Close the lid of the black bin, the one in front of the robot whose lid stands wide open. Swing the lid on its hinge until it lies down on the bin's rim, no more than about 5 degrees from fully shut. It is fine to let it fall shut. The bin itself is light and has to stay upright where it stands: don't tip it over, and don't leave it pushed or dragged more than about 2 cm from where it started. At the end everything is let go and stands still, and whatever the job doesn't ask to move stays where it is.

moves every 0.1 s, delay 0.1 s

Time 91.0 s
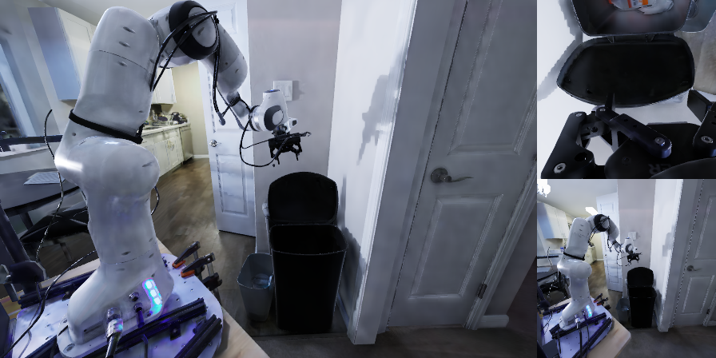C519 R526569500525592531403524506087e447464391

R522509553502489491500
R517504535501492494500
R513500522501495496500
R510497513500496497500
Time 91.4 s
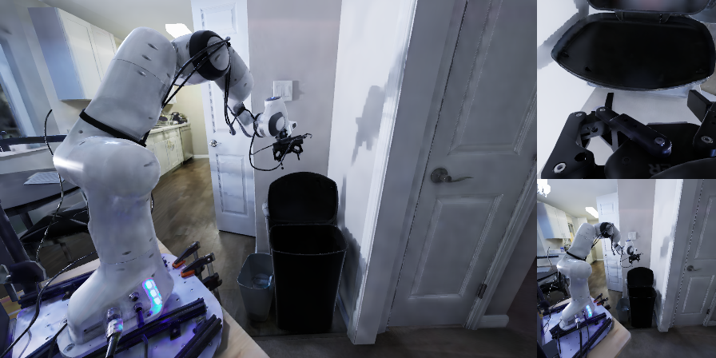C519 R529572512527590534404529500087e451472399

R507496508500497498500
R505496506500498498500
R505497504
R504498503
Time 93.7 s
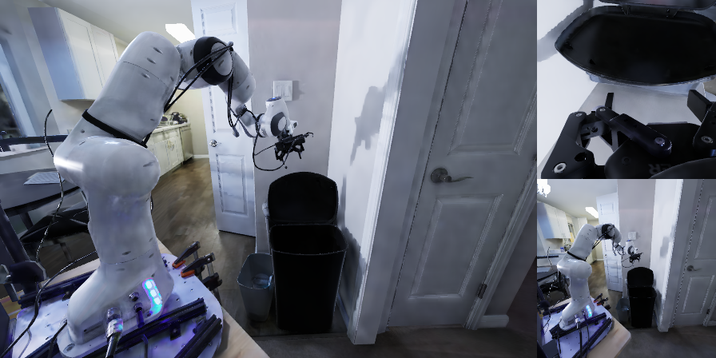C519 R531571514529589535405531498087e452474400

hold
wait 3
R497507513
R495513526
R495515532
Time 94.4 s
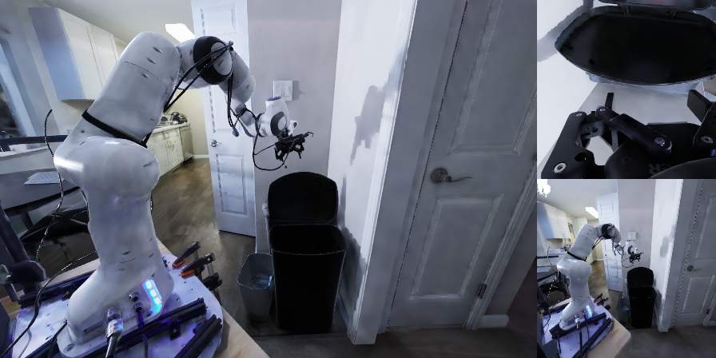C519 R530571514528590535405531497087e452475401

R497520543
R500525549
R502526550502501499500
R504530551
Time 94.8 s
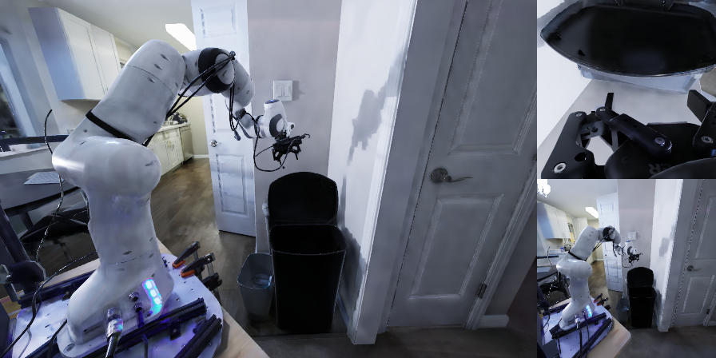C519 R527575523527590535405530495087e453481406

R505534551502502499500
R506532546502502499500
R506537543502502499500
R506542539503502498500
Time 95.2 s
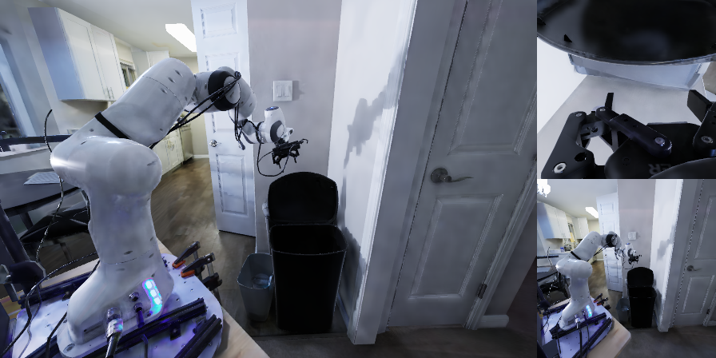C519 R527584533526590535405530495087e454493412

R505534531502502498500
R504537522502502498500
R503538515502502498500
R502534504502502498500
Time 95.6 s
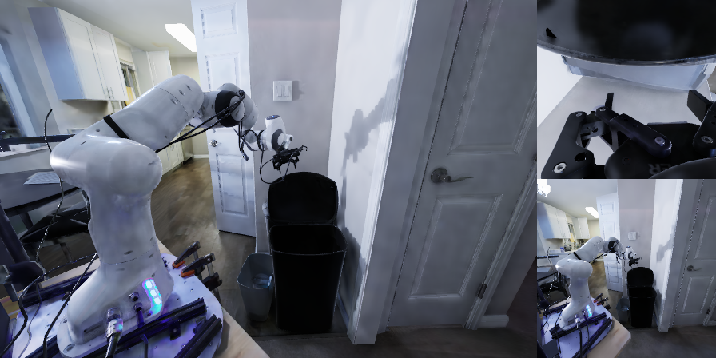C519 R528594537526590535405530496087e456502415

R503530495503502498500
R504519485503501498500
R504511475503501498500
R502502466
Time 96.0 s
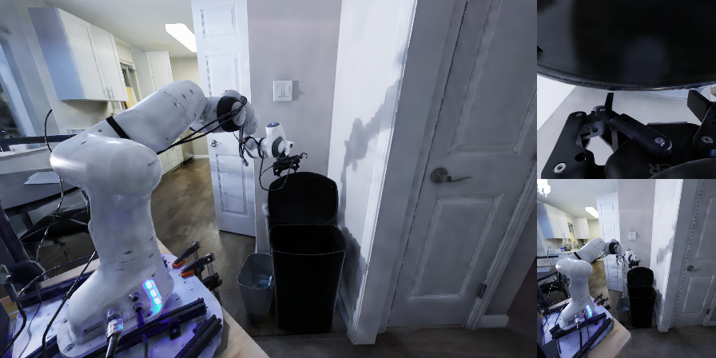C519 R529601534527589536405530497087e457503415

R499495460
R496492454
R494492450
R493495447
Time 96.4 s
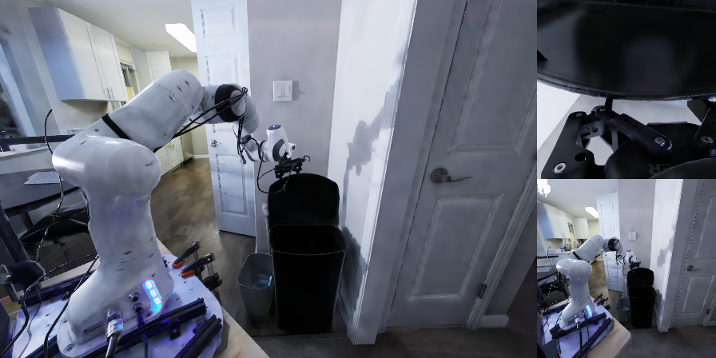C519 R531601523529589536405531498087e458495412

R492497445
R492500444
R493502444
R493501457
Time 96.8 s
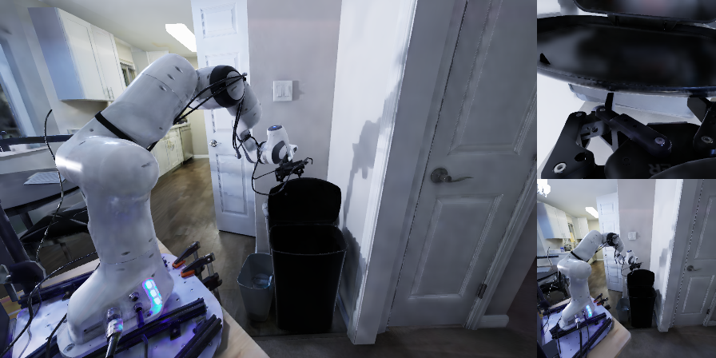C519 R531601509528589536405531498087e458486406

R494501458
R494499457
R495499461
R497495457
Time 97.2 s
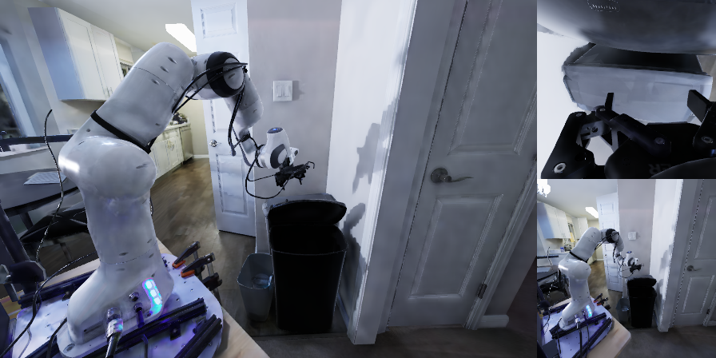C519 R531602497528589535405530497087e459479400

R498492455
R499490456
R499483455
R499478456
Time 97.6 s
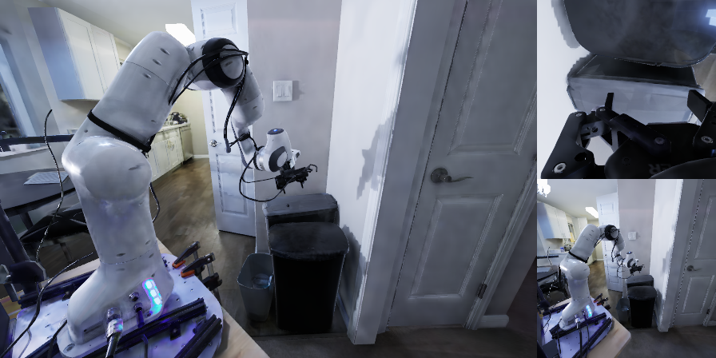C519 R531601484527589535405530497087e460473394

R498475460
R498478469
R498471466
R499465462
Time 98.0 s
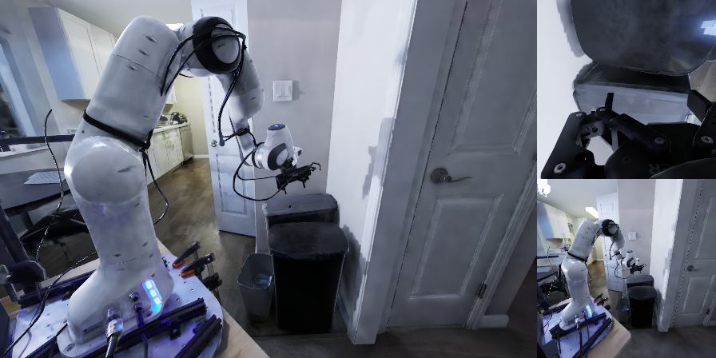C519 R531595474527589536405530497087e460467385

R500471469
R500479477
R499489488
R498496496
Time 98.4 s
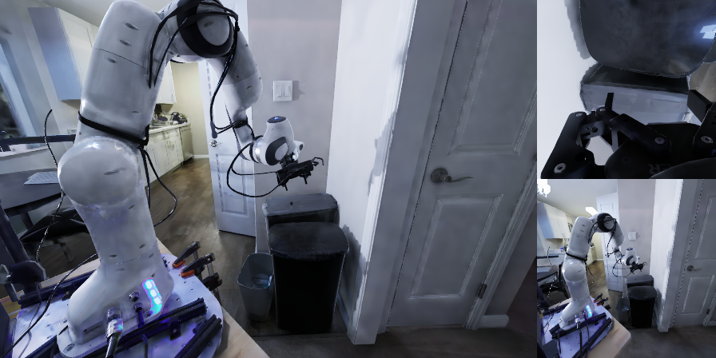C519 R531588467528589536405531497087e458461379

hold
R502499499
R503498499
R503498499
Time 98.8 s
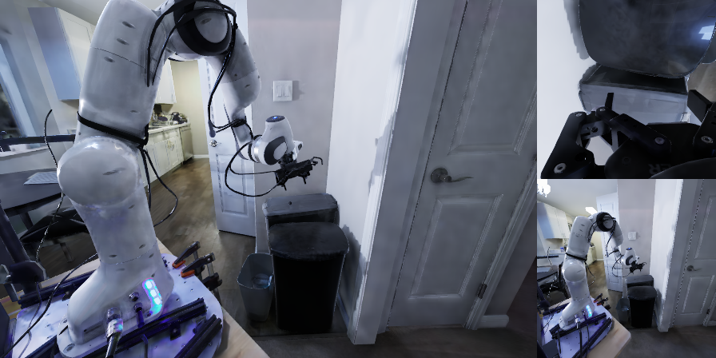C519 R530588466528589536405531497087e457461378

R502498500
R501498501
hold
hold
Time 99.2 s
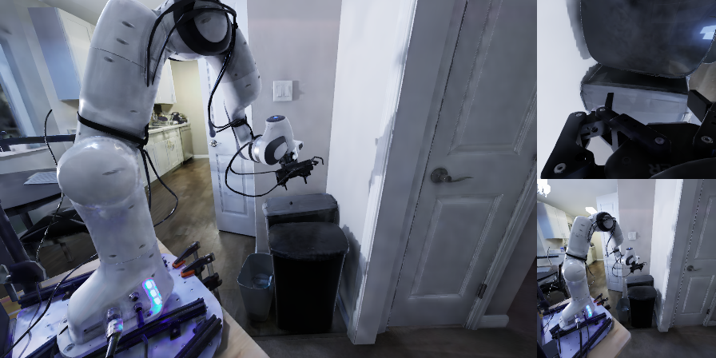C519 R531588466528589537405531497087e457461378

hold
hold
hold
hold
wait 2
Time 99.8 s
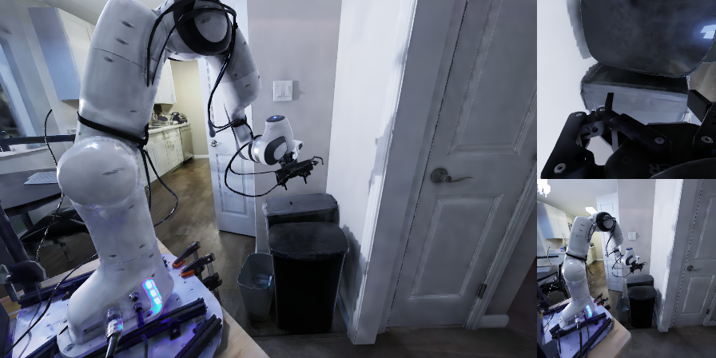C519 R531588466528589537405531497087e457461378

hold
hold
hold
hold
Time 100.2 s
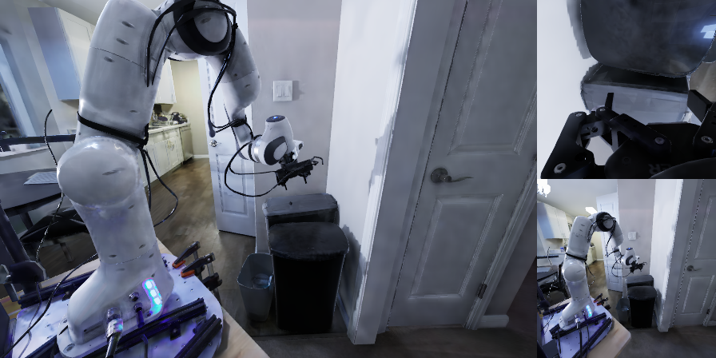C519 R531588466528589537405531497087e457461378

hold
hold
hold
hold
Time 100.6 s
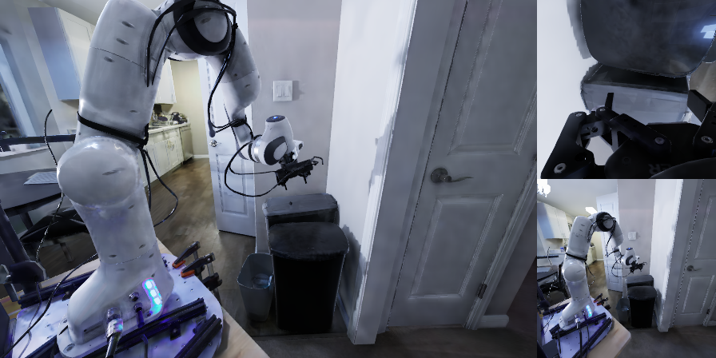C519 R531588466528589537405531497087e457461378

done
